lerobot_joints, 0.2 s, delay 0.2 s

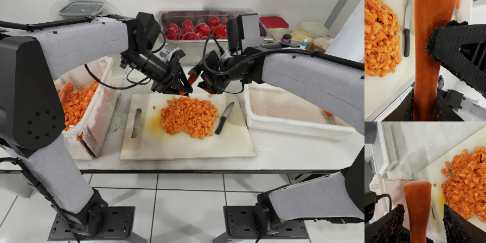R joints 17 81 62 -24 -24 57, 361 -51 204, 53 57 -63, -26 -60 -76, 48. L joints -21 101 85 -55 48 -15, 312 -23 196, -7 -77 -63, -23 -61 76, 19. Camera -82 -2 562, 61 -1 -79, -1 -100 1
{"right_j1.pos": 16.8, "right_j2.pos": 80.8, "right_j3.pos": 61.7, "right_j4.pos": -23.7, "right_j5.pos": -23.6, "right_j6.pos": 57.1, "right_grip.pos": 51, "left_j1.pos": -20.8, "left_j2.pos": 100.9, "left_j3.pos": 84.7, "left_j4.pos": -54.7, "left_j5.pos": 48.2, "left_j6.pos": -14.8, "left_grip.pos": 20}

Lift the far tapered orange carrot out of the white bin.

{"right_j1.pos": 11.6, "right_j2.pos": 78.3, "right_j3.pos": 64.7, "right_j4.pos": -32.6, "right_j5.pos": -26.8, "right_j6.pos": 52.4, "right_grip.pos": 52, "left_j1.pos": -18.8, "left_j2.pos": 99.3, "left_j3.pos": 86.9, "left_j4.pos": -62.0, "left_j5.pos": 43.3, "left_j6.pos": -11.0, "left_grip.pos": 0}
